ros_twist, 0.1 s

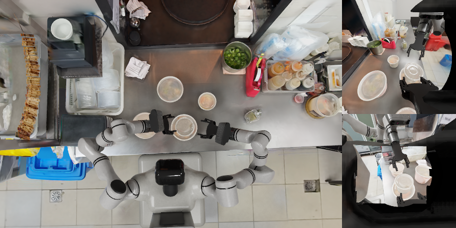R 257 -170 170, 21 67 -71, 96 -29 1, 62. L 280 -22 191, 7 -68 -73, -100 -10 0, 62. Camera 201 -3 1537, 10 -1 -100, -4 -100 1

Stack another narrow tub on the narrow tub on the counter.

right_twist: {linear: {x: -0.015, y: 0.024, z: 0.014}, angular: {x: 0.00, y: 0.00, z: 0.00}}
right_gripper: {position: 0.062}
left_twist: {linear: {x: -0.029, y: 0.012, z: -0.021}, angular: {x: 0.00, y: 0.00, z: 0.00}}
left_gripper: {position: 0.062}
